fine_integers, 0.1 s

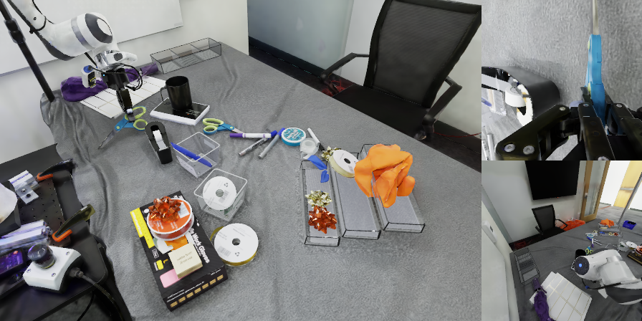R 426 194 58, -10 -63 -77, -1 77 -64, 13. Camera 266 -728 607, 40 62 -67, 81 -58 -5
42606,19437,5843,-424,-28657,10310,1254

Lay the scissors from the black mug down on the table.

42223,19587,5037,-560,-28608,10484,2
